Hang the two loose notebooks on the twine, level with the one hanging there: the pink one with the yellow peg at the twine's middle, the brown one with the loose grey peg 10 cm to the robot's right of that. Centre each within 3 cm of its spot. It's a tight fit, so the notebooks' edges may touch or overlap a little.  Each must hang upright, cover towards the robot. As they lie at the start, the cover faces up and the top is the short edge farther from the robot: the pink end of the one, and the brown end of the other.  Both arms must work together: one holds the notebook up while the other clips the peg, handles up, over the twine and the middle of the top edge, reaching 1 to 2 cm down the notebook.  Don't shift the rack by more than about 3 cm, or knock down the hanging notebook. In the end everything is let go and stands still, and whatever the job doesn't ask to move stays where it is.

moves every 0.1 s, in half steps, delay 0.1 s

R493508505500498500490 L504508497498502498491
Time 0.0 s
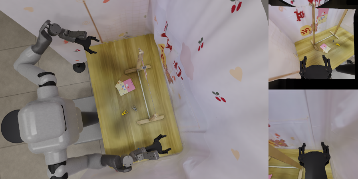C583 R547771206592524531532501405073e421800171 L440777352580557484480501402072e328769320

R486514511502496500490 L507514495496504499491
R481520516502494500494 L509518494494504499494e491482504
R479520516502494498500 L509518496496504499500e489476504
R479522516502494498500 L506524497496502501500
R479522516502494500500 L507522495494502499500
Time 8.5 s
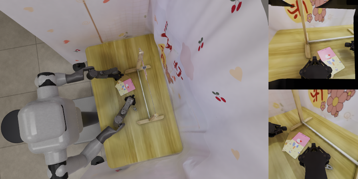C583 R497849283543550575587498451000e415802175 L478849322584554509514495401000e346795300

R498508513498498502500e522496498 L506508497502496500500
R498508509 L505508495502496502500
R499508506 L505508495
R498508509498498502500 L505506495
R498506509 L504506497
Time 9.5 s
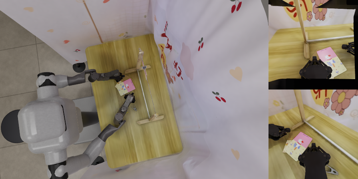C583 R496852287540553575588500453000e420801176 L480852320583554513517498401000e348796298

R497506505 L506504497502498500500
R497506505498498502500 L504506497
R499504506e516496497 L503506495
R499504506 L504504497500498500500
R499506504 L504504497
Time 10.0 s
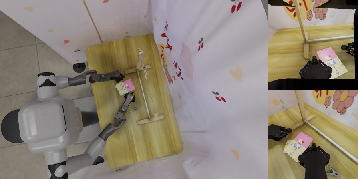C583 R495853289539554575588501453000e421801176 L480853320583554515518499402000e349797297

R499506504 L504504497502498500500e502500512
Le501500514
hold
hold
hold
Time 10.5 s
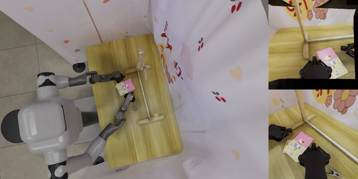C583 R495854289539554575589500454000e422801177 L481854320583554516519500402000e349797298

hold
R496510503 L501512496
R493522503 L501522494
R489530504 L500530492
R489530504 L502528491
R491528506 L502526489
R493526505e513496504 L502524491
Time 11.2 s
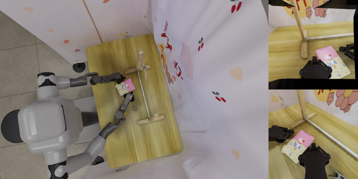C583 R494859291539554575589500454000e422801178 L481859318583554516519500402000e351798297

R494516509e515496503 L506516487
R494506513 L507506484
R485500505498496500500 L495504483e496496509
R475500495 L481504483498504502500e484490513
R468500490500494502500 L472506481498506502500
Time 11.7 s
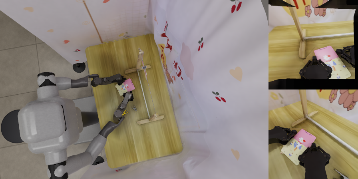C583 R492862292539554574589500454000e423800179 L482861316583553517521500402000e352799297

R465502488500494502500 L470506481
R466502490500494502500 L470506481498504502500
R465504488500494502500 L470506481498506502500
R465504488500494500500e499498472 L470506481500506502500
R463502489500492500500e499498472 L470506481
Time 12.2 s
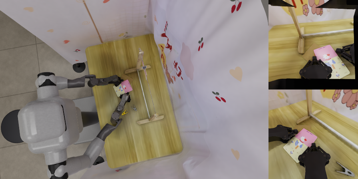C583 R485861289536554576591500458000e421801173 L476861313583554514517500401000e346795298

R464502491500492500500 L470506481498504502500
R464502493500492502500 L468506482
R464502493500492502500 L466506484
R464502493500492502500 L468506484498504500500
R462502491500494502500 L468506482
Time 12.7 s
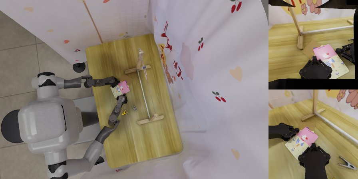C583 R478861287531554578593500463000e420800168 L470861311584553513515500401000e341792298

R464502493500494502500 L468508484498504502500
R464502493500492500500 L468508484
R464500493500492500500 L466508482498504502500
R462502491500492502500 L466508482
R462502491500492502500 L466508482498504502500
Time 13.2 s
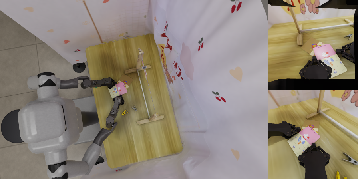C583 R471861284527554580595499468000e418800163 L463862308584553511513500401000e336788297

R464502491498492502500 L468504482
R464502493498492502500 L468504484498504502500
R466502492500492500500 L468504484
R464502491500492502500 L468504484500504502500
R462502491500492502500 L468504484
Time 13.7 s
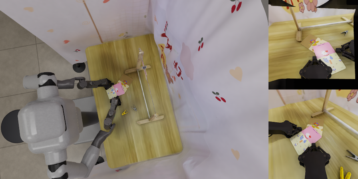C583 R464861282522554581596499474000e416799159 L457862306584553510511500401000e332784297

R464502491500492502500 L468504484498504502500
R462502491500492502500 L468504484
R462502491500492502500 L468504484
R462502491500492500500 L468504484498504502500
R466502492498494500500 L469504486
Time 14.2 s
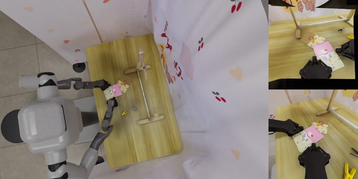C583 R456861280518554582598500479000e415798156 L450862304584554508509500400000e328780297

R464502493498494502500 L469504486
R464502491500492502500 L468504484498504500500
R462502491500492502500 L468504484
R464502491500492502500 L466504484
R466502490500492500500 L467504488500502502500
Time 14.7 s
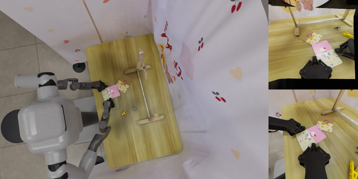C583 R449861278513554583599500485000e414797152 L444862301584553506507500400000e324776297

R469502488498494500500 L469504488
R469502490498494502500 L471504489500502502500
R480502494 L478504492
R482502493500496500500 L480504494
R478502492 L480504494500502502500
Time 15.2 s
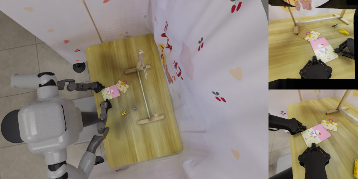C583 R443861276509554584599500490000e413796150 L438862299584553505506500400000e322772297

R478502492500496500500 L478504492
R480502494 L478504494e492488489
R482502493498496502500 L480504494
R482502493 L483504495498502502500
R487502494500496500500 L483504497
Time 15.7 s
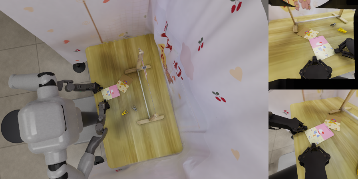C583 R439861275506554584600500493000e412795148 L435862297584554504504500400000e320770296

R487502494 L483504497
R487502494 L485504497
R489502494 L487502496
R489502496498498502500 L487502498
R489502496 L487504498
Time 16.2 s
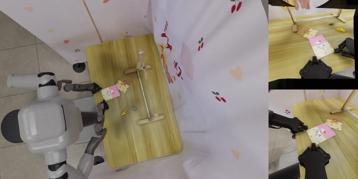C583 R437861275505554584600500494000e412795147 L433862297584554503504500400000e320769296

R489502496500498500500 L489504498
R491502496 L489504498
R491502496500498500500 L489502496
R491500496 L487502496
R491500496 L487504496500502502500
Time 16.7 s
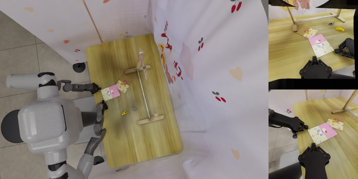C583 R435862274504554584600500495000e411795147 L431862297584554503503500400000e319768296

R491500496500498500500 L489504496
R491500496 L489502496
R491500498498498502500 L489502496
R491500498 L489504496
R496500499 L493504497
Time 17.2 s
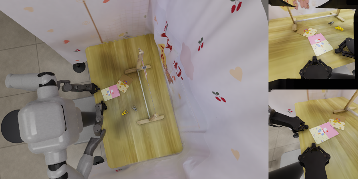C583 R433862273503554584600500497000e411794146 L430862296584554502503500400000e319767296

L493504497
L493502497
L493502497
L496502499
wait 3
R504496489 L496498503
R508494478 L497492505
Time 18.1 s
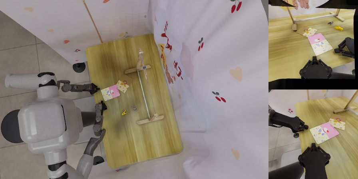C583 R433861273502555584600501497000e411794146 L429862296584554502503500400000e318766296

R508494480 L497492507
R517496495 L512492512
R526496507 L527492513
R536498509 L534492516
R537498511 L536492516
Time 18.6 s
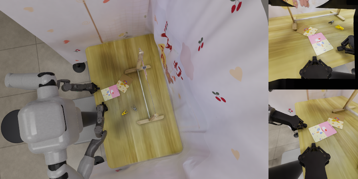C583 R436861271501555584600501498000e412793144 L429862297583556502503500400000e318766297

R536498509 L536492516
R535498512 L536492516
R536498509 L536492516
R530498508 L531490512
R532498508 L531490512
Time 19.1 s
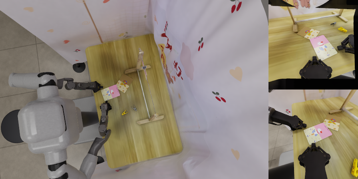C583 R442860273501555584600501498000e416794147 L435862299583556502503500400000e321770298

R531498510 L533490514
R535498512 L536488516
R535496512 L536488516
R537496511 L537488513
R537496511 L538488515
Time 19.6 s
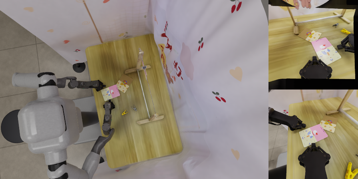C583 R449860275501555584600501498000e419795150 L441862302583556502503500400000e323774299

R535498512 L538488515
R530498508 L531488512
R518506507 L522498506
R507516507 L514510499
R500512512 L515508491
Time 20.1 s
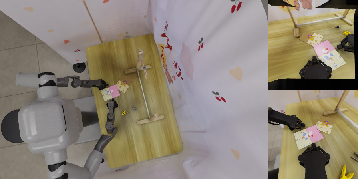C583 R455860277502555584600501497000e422796153 L446861304583556502503500400000e326777300

R495506517 L513502483
R485502509 L495502485
R477500498 L481502487
R468500494 L473502485
R464502493 L471502485
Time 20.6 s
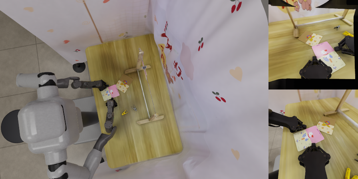C583 R453862279503555584600500496000e421796154 L446862302584554503503501400000e326777299

R464504491 L471502485e484482483
R464504491 L471502485e486484482
R464502491 L471502487
R462502491 L471502487
R464502493 L471502487
